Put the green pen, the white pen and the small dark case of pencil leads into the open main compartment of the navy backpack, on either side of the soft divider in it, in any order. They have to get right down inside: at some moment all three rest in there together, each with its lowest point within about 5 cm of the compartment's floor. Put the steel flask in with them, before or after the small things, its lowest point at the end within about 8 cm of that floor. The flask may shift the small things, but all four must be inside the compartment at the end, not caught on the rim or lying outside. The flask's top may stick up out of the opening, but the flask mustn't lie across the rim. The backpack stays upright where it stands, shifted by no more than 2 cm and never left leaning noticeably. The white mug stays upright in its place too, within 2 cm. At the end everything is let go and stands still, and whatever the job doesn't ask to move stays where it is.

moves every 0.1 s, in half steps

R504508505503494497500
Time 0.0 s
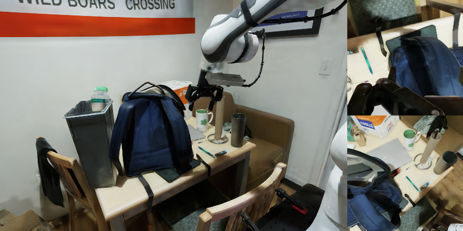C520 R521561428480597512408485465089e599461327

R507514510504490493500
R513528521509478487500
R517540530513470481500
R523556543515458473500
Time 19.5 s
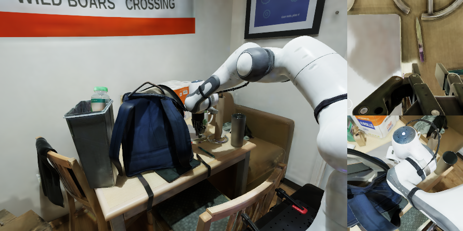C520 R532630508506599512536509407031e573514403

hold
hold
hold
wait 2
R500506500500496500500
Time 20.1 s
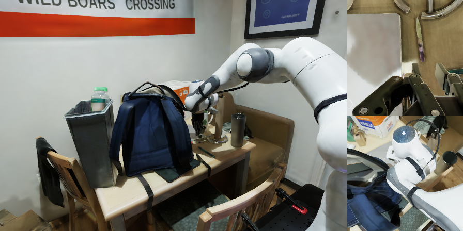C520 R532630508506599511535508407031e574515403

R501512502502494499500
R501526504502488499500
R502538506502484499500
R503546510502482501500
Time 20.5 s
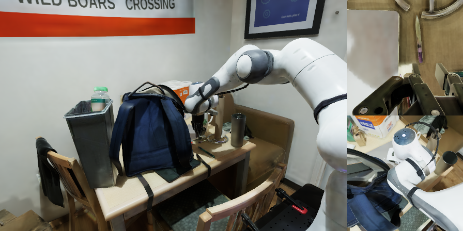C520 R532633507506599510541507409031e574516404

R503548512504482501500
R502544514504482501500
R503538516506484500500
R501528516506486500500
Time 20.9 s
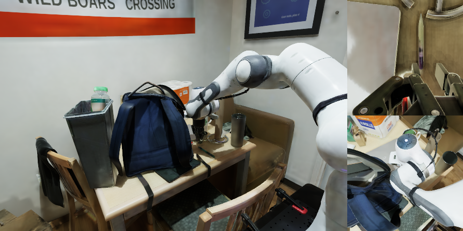C520 R533640508504599509547506412031e574520405

R500520515506488500500
R500516513506492500500
R500514513506494498500
R500510513506496498500
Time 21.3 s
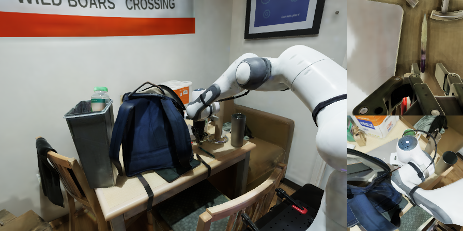C520 R533642508503599510550507414031e575522406

R499510511506496498500
R500510508506498498470
R500508508506498498470
R500510508506498498473
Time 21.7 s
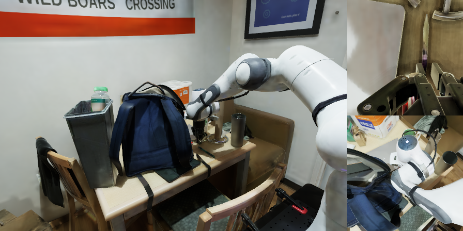C520 R532642509503599510550507414013e575522406

R500510506506498498482
R500508506506498498491
R501502504506498498495
R501502504506498498495
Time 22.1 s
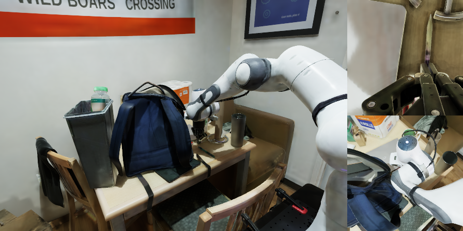C520 R532642509503599511551508414005e575523406

R503502503504498499495
R502502501
R502502501
R502502501
R502502501
R502502501
R504502499
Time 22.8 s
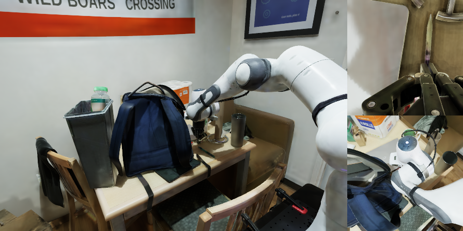C520 R532642509503599512551509414005e575523406

R503504497
R505504496
R505504496
R505504494
R505492494499504498495
R503480495499508498495
R502458493500512500495
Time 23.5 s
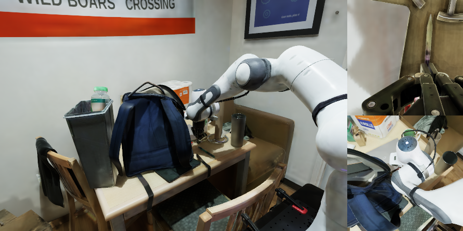C520 R532642510503599512551509415005e575523406

R499436490500516500495
R485402486498520507495
R475376480494522516495
R453350466489520532495
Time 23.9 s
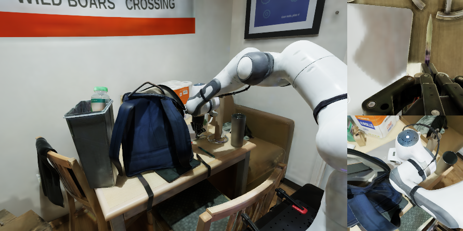C520 R529631511499599514544513411005e576516404

R438332452482518545495
R435318442475510555495
R440310436470502561495
R457304433467494558495
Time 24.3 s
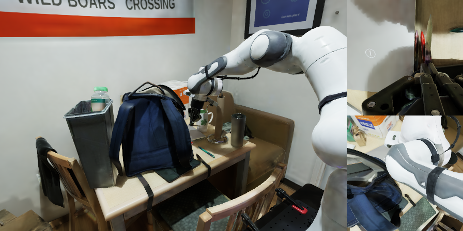C520 R519607507473596505534515407005e584505401

R470302432464488554495
R476304424461484545495
R476304419459482539495
R462314413459482531495
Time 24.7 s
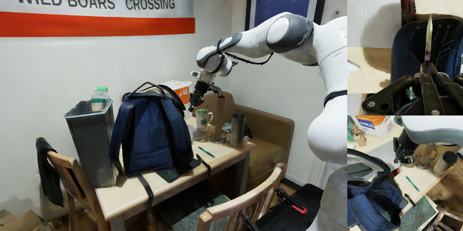C520 R518584498455589489536506407005e592497398

R450324408460484526495
R429342408462482526495
R416354412464480525495
R402376429471476529495
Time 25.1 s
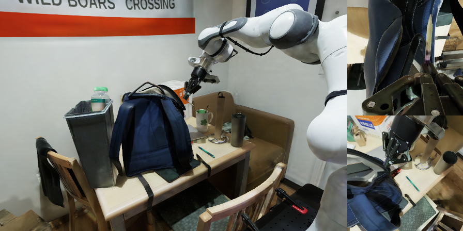C520 R508560483447578467546494412005e592496397

R391394447477474534495
R390430468485474534495
R398456480493474531495
R419478488497478524495
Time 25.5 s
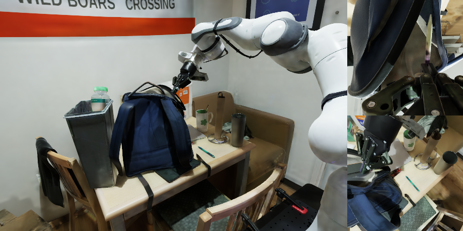C520 R493553477443570456557495418005e586502400

R441488492499480517495
R468484497499486511495
R488478501500490508495
R501474504502492506495
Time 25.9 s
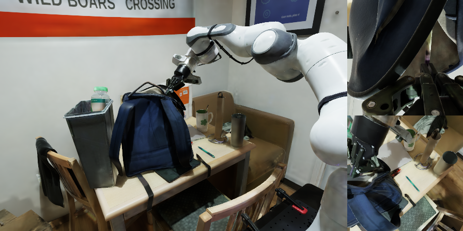C520 R486554476443567453561497421005e581508403

R507472502502494506495
R506472500501494504495
R505474496499494504495
R503478497
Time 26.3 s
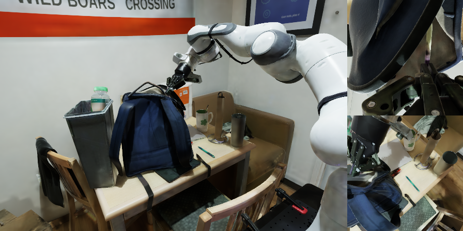C520 R487552476443567452562498422005e581509403

R500486500
R498494501
hold
hold
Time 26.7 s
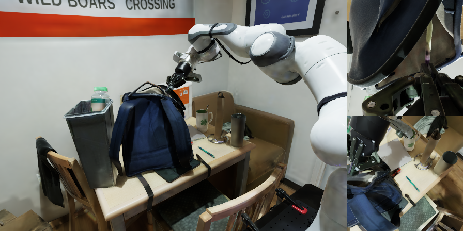C520 R487551476442566452563499423005e580510403

hold
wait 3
R494510495503498497495
R486522494505494494495
R476544490507492490495
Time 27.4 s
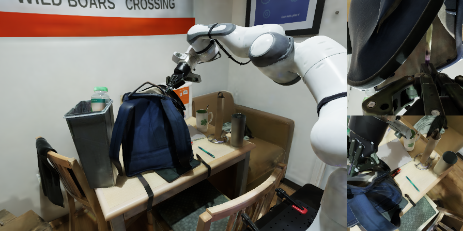C520 R486552476444567452564499424005e579511403

R468560489511490486495
R466572491509492487495
R465576496509494489495
R470574503508498493495
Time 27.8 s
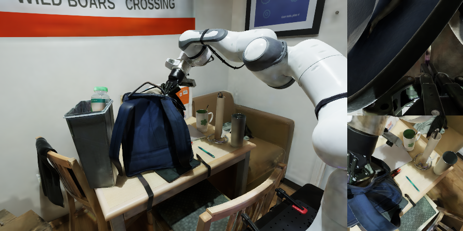C520 R481561472451572450569497427005e575514403

R473570508507502496495
R482556509506502498495
R488546510
R496532509
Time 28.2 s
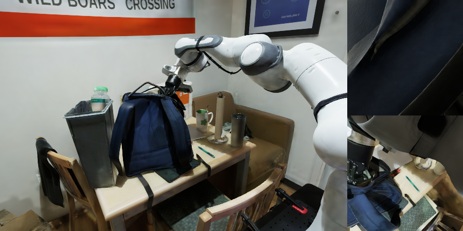C520 R477569472451572451569497428005e573517404

R499520511506504498495
R501514510505504496514
R503510510505504496512
R503510510505504496511
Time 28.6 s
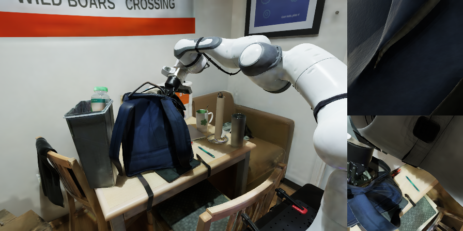C520 R476570472451572451569497428016e572517404

R507508510503504497500
R509506508
R508504506
R507502504
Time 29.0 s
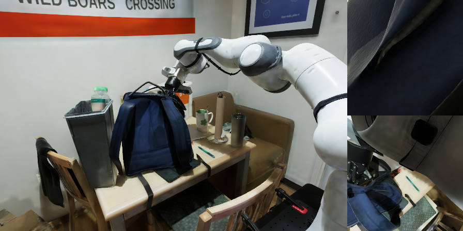C520 R476571473451573452568498427017e572517404

R506500500
R504498499
R504498499
hold
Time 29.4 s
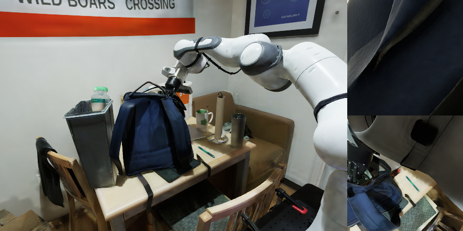C520 R477571473452574453568498427017e572516403

hold
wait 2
R506486500
R513472502
R522456504
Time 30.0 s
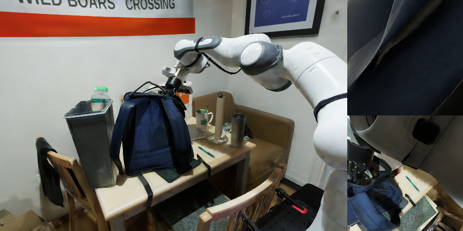C520 R477571473452574453568498426017e573516403

R528442504
R542428507496504501500
R548416507494508500500
R563420509487518498500
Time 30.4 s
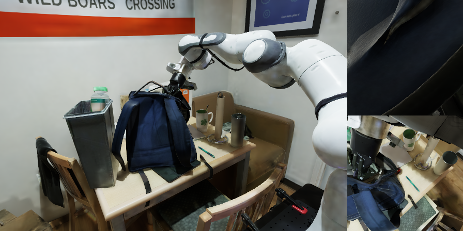C520 R484565477450574455565497424017e576513403

R576434511479526494500
R581464507476530490500
R576490503475530486500
R569508494475532485500
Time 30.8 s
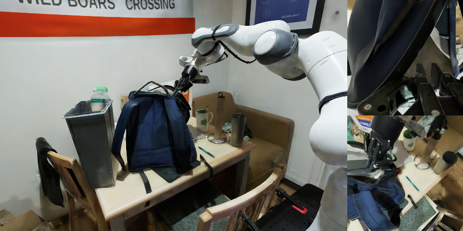C520 R497558481446572457554490416017e584508403

R562516492476534482500
R559526489480538475500
R558530485485542469500
R560544476491548461513
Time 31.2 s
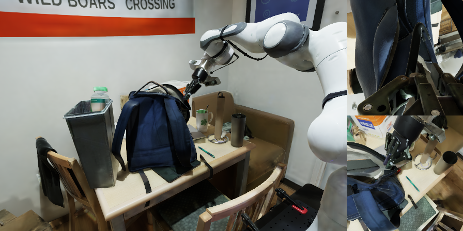C520 R512563484446574461531475408019e591500399

R561556465497552453513
R560576455502560449510
R560592449505564446500
R560610443506570450500
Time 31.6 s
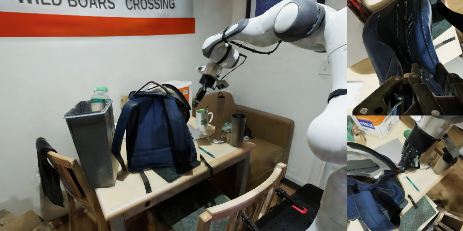C520 R523575484454586478493472404031e593487390

R559622439509572452500
R557632438513576461500
R550636437518576468500
R544632437522574477500
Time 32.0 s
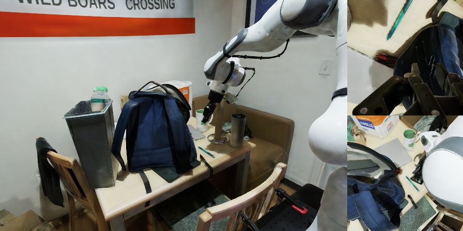C520 R537597480466594502449483416031e592479381

R538628437525572484500
R525614443527564492500
R513602446527558498500
R494590460521544502500
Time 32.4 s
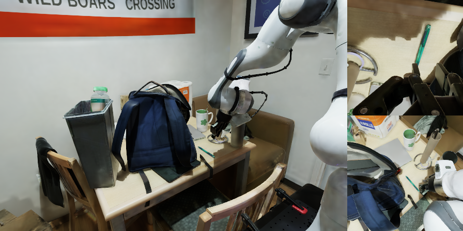C520 R549614474477594524423497436031e590478379

R478586473516532506500
R455574490510518507500
R440564501505508509500
R431542506503500510500
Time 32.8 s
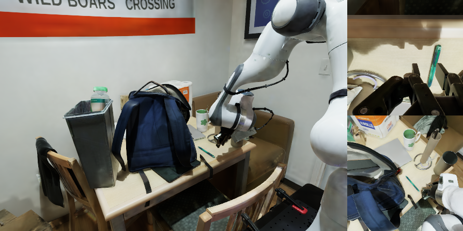C520 R555626470484592535414504450031e588483385

R428522509501498510500
R424510512501496510500
R422504512499494511500
R422502512499494511500
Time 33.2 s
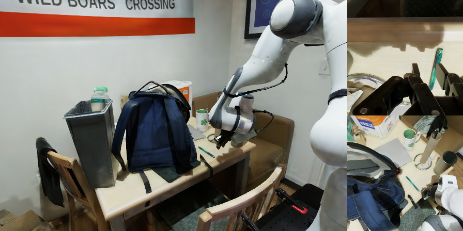C520 R555627470484592536413504451031e588485387

R424504510499494511500
R436506508498494509500
R458508506497496505500
R483508505
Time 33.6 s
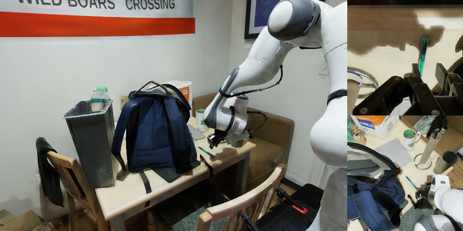C520 R546628471479591535414500449031e588486388

R496504501
hold
R503498497
R503498497
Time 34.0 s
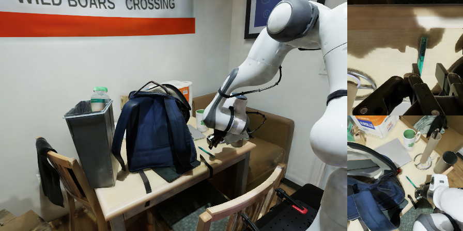C520 R545628472479591535414499449031e588487389

R503496497
R504496499
R504496499
R503496497
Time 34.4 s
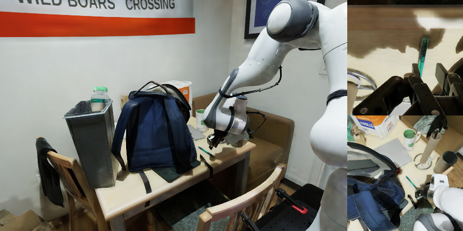C520 R546629472479591534414500448031e588487389

R501494498
R499494498
R501496498
R501498496
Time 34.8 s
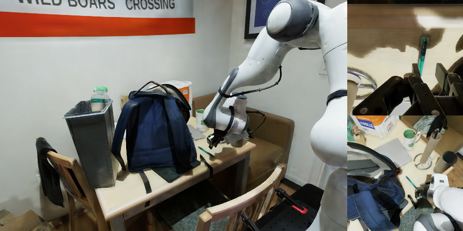C520 R546628472479591535414500448031e587487389

R503500495
R503500495
R503500495
R494496502494498500469
R486490510488494501469
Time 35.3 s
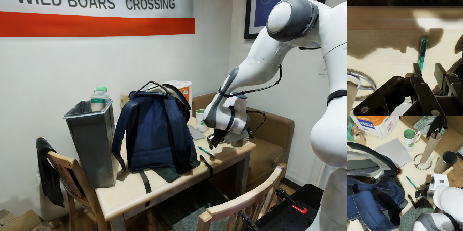C520 R546628471479592533415499448023e587486388

R467478530480488504473
R450468550473484508482
R428464575474474518491
R413464594476468526500
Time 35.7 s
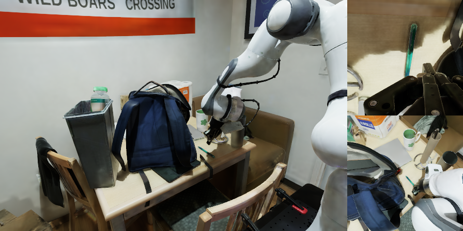C520 R540624474474595519419489443000e586485387

R405476611490460538500
R399494624504454549500
R409514623520454555500
R416526618531458556500
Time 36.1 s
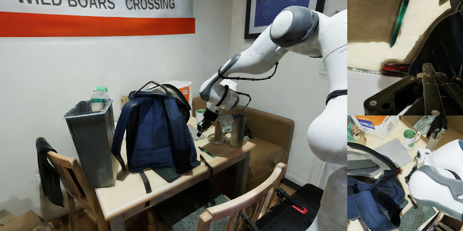C520 R528618486457590508437476427000e593492394

R429528606538464551500
R439522597541470548500
R451514587542476542500
R463510580542482536500
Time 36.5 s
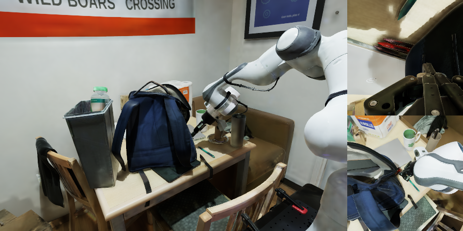C520 R520621495438578510459478412000e604507403

R475506572536488529500
R481504564532492524500
R480500554522498519500
R478498544517504514500
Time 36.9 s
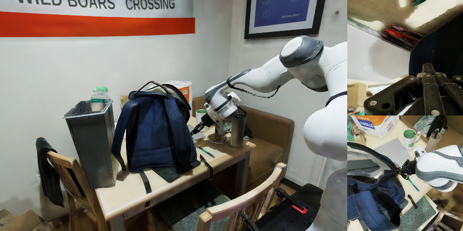C520 R516623499429570513469486406000e609516406

R474496539511506509500
R473494535510506507500
R474496533508506506500
R472498531508506506500
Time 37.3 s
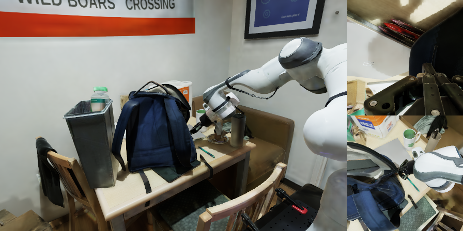C520 R514623500429569514469487406000e608517407

R465498529508506506500
R460498528506506507500
R458498527506506507500
R457500525506506507500
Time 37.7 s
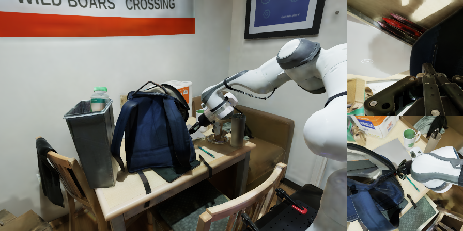C520 R511622501429569515469489406000e607517407

R461500524504506507500
R463502521504506507500
R464502521502506508500
R466502520502506508500
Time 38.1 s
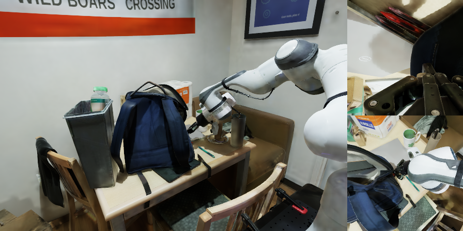C520 R509622501429568516469489405000e606518407

R471502521502506508500
R475502520502508508500
R477502521502508508500
R479502521502508508500
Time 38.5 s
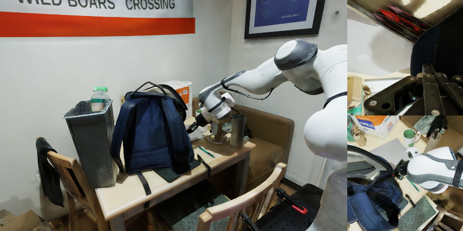C520 R508622501429568516469490405000e605518408

R479502521502508508500
R478502519502506506500
R483500513500504506500
R488498510
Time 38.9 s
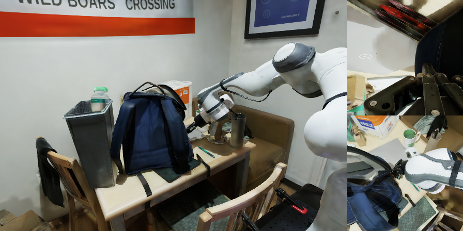C520 R505623503428567518467489406000e604521408

R495496506
R501496504
R502496501
R504496501
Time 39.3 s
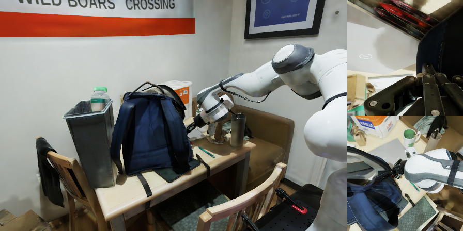C520 R505623503427566518466488407000e604522409

R504496501
R504496501
R506496498
R506498498
R506498498
R506498498
R501498496
R498498494
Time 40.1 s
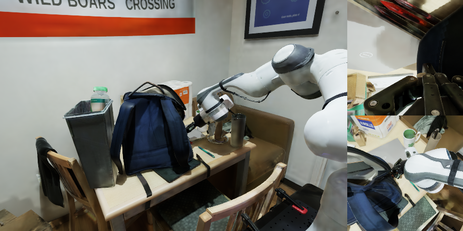C520 R504622504427566518467489406000e604522409

R496498495
R494500493
R494500493
R494500493
R494500493
R494500493
R496500495
R496500495
R496500495
R496500495
R496500495
R498500494
R499500496
hold
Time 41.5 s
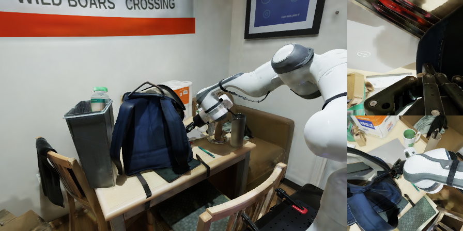C520 R503622503427566518467489406000e604521409

hold
R503500497
R504500499
R504500499
R504500499
R504500499
R515500495499502496500
R529500493499504496500
R551504481492512488500
R572510468486518481500
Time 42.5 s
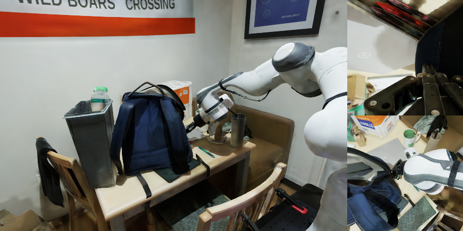C520 R505622501428567518465488407000e603518408

R596516449480530468500
R611518438477540459500
R626516419478552452531
R635510406479560450531
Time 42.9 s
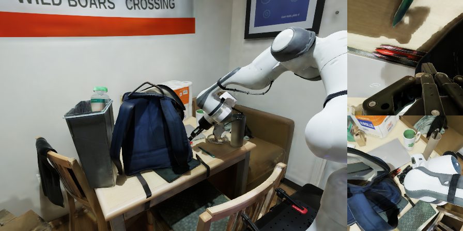C520 R519627492445581521446485417008e598505402

R634502402486560454527
R631496405492556459518
R615494416497548468510
R601496425499542475500
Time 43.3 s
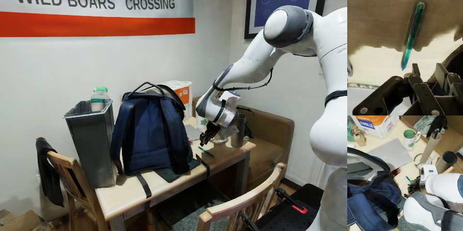C520 R536628479470591528423494436030e587491392

R579500441499534484500
R561504453500526487500
R536504473500516492500
R518504489501508496500
